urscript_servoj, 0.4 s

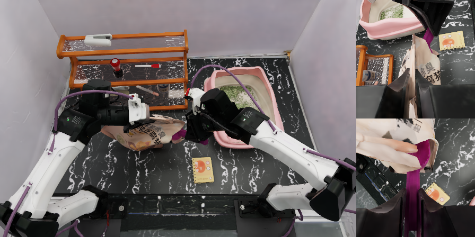R joints 47 74 68 -39 -13 15, 203 -24 210, 32 64 -70, 68 -67 -31, 20. L joints -23 62 69 -44 49 49, 213 97 292, 19 -90 -39, -94 -6 -32, 6. Camera -166 10 934, 51 1 -86, 0 -100 -1
servoj([0.8127, 1.2991, 1.1838, -0.6808, -0.2260, 0.2594]) # right
rq_move(195) # right
servoj([-0.3962, 1.0742, 1.2002, -0.7636, 0.8607, 0.8607]) # left
rq_move(237) # left

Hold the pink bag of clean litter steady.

servoj([0.7910, 1.2679, 1.1323, -0.6252, -0.2583, 0.2869]) # right
rq_move(255) # right
servoj([-0.3978, 1.0834, 1.2029, -0.8121, 0.8581, 0.8606]) # left
rq_move(255) # left
